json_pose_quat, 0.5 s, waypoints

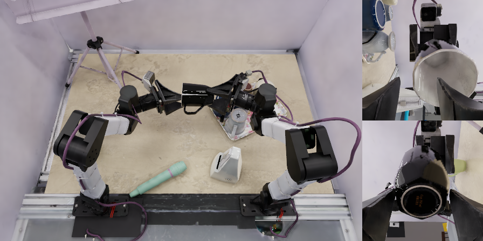R 340 -90 224, 43 90 -1, -2 0 -100, 72. L 345 15 192, 38 -93 -2, 2 -2 100, 46. Camera -152 18 966, 47 -1 -88, 0 -100 0
{"right": {"position": [0.340, -0.090, 0.224], "rotation": [0.687, -0.691, 0.165, -0.149], "gripper": 0.072}, "left": {"position": [0.345, 0.015, 0.192], "rotation": [0.686, 0.701, 0.143, 0.130], "gripper": 0.046}}

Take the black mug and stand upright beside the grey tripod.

{"right": {"rotation": [0.688, -0.691, 0.165, -0.149], "gripper": 0.031}, "left": {"position": [0.353, -0.012, 0.191], "rotation": [0.683, 0.701, 0.151, 0.139], "gripper": 0.003}}
